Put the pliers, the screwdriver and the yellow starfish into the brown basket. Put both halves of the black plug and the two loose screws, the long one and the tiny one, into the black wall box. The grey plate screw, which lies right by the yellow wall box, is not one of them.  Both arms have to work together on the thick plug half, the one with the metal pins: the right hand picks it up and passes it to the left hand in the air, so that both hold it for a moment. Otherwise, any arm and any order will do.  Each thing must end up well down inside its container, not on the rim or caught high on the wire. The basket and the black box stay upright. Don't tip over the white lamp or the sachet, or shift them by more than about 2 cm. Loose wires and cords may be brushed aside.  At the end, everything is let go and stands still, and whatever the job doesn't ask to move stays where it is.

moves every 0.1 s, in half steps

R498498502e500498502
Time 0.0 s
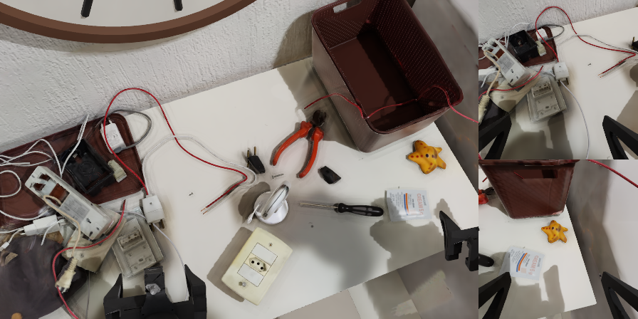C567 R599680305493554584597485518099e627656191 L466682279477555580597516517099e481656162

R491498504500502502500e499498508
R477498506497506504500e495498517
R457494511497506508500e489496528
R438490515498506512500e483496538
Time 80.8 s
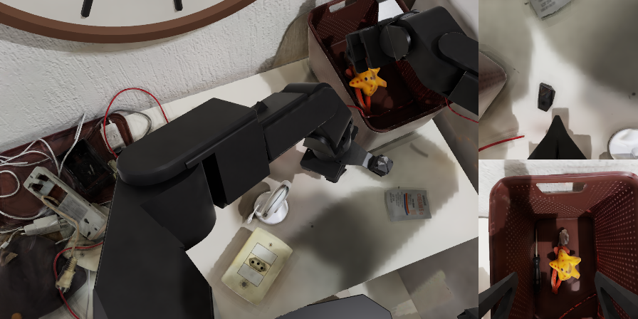C567 R560667378485585551593494537084e626615306 L545695329523597499453510412000e478613296

hold
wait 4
L507510507495494493540
L515524515488488488540
L510536522490484490534
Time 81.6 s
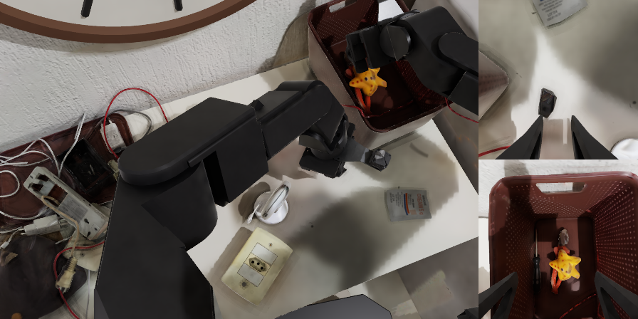C567 R560667378485585551593494537084e626615306 L546697330531595495459508409035e479613297

L514538521493486493513
L517526505494494497500
L513528498496496501500
L513530494
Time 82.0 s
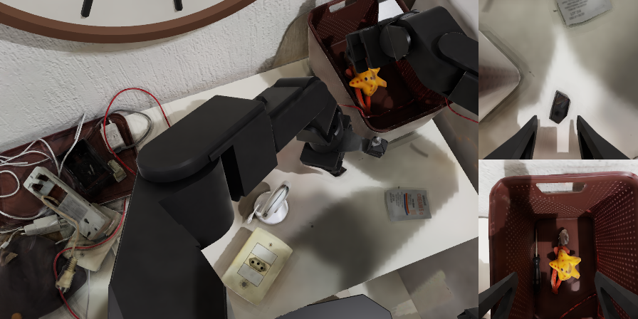C567 R560667378485585551593494537084e626615306 L548699334537593494465508407042e483613297

L509530494498500502500
L510528490
L511528488
L511524486
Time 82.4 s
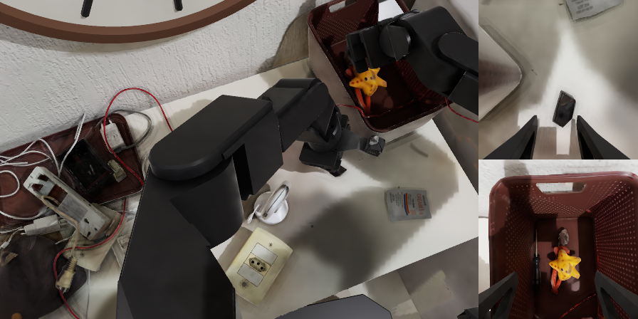C567 R560667378485585551593494537084e626615306 L548702335537593494467508406042e486612298

L511522484
L509522483
L510524482
L512524482
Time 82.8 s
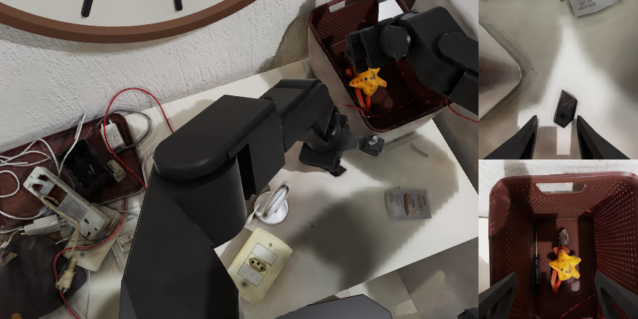C567 R560667378485585551593494537084e626615306 L548703336537593495467508406042e488612298

L512524480
L512524478
L510522478
L510520480
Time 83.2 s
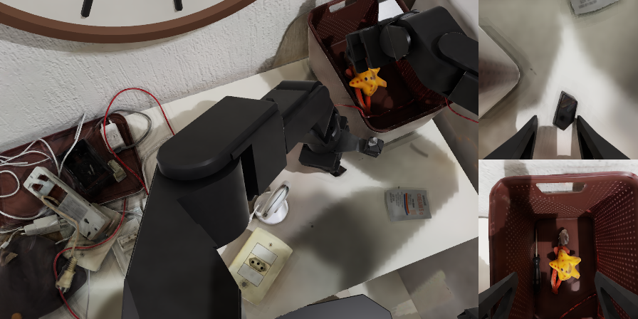C567 R560667378485585551593494537084e626615306 L548704335537593494467508406042e489613298

L512518480
L512518480
L512516480
L511512484
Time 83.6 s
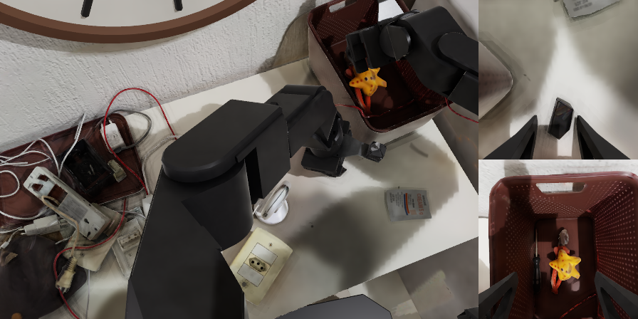C567 R560667378485585551593494537084e626615306 L549705334537593494466507406042e490613297

L503506494
hold
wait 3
L500502498
L500504498
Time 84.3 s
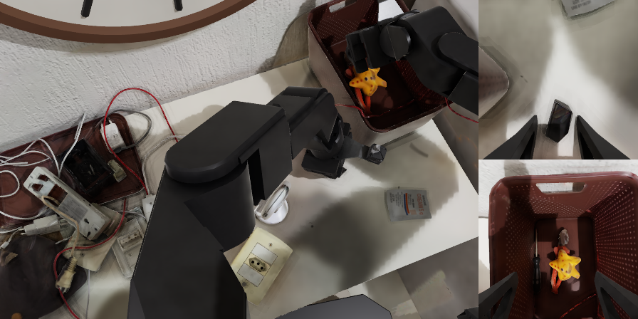C567 R560667378485585551593494537084e626615306 L549706333536593493465507406042e491614297

L501506496
L501506496
L501504496500500500470
L501504496500500500470
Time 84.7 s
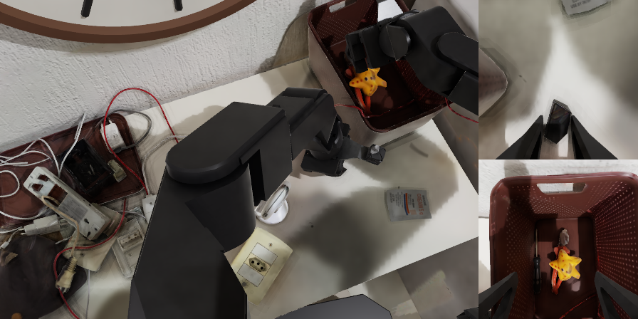C567 R560667378485585551593494537084e626615306 L549707333536593493465507406026e491614297

L503502496500500500483
L501502496500500500490
L501502496498500500490
L501502496498500500490
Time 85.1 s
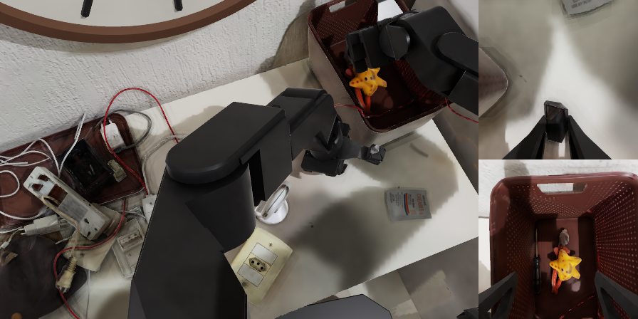C567 R560667378485585551593494537084e626615306 L549707333536593494465507406023e491614297

hold
hold
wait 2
L496492497
L494482499
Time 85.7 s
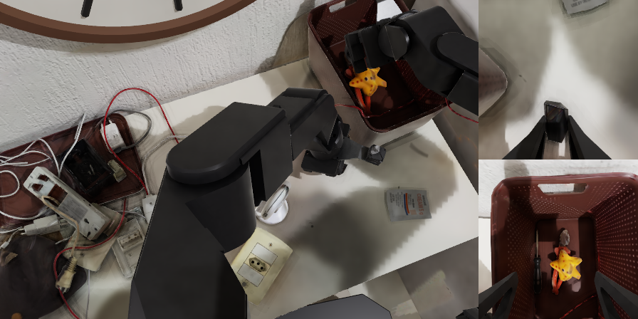C567 R559667378485585551593494537084e626615306 L549707333535594493465506407023e490614297

L492464500
L493448507
L483434515503496495490
L480424518503496495490
